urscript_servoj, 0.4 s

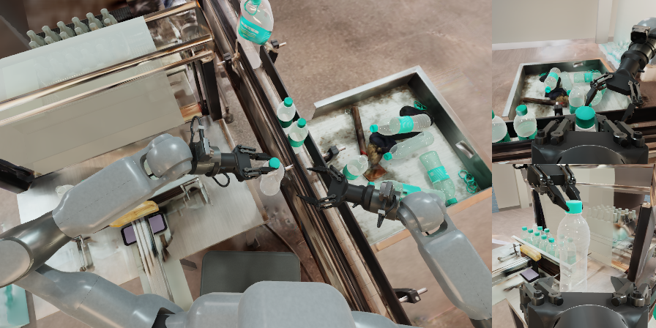R joints 8 -8 -30 123 81 -24 -45, 392 -136 389, 34 85 -40, 93 -37 1, 89. L joints 104 39 -94 -111 -104 29 27, 414 -40 476, 19 -86 -48, -97 -22 2, 29. Camera 116 27 1228, 37 1 -93, 2 -100 0
servoj([0.1351, -0.1316, -0.5290, 2.1441, 1.4072, -0.4146, -0.7799]) # right
rq_move(2) # right
servoj([1.8199, 0.6769, -1.6341, -1.9453, -1.8216, 0.5022, 0.4694]) # left
rq_move(172) # left

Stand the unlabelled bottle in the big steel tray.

rq_move(1) # right
servoj([1.8040, 0.8240, -1.6515, -1.9469, -1.9504, 0.4541, 0.3341]) # left
rq_move(255) # left
